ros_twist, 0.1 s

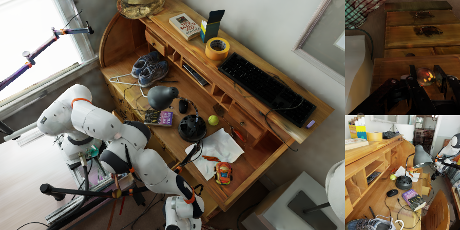R 265 -596 65, 42 9 -90, -9 99 6, 31. Camera 85 -674 1446, 28 42 -86, 83 -56 0

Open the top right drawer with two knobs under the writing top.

twist: {linear: {x: -0.114, y: -0.012, z: 0.000}, angular: {x: 0.00, y: 0.00, z: 0.00}}
gripper: {position: 0.000}
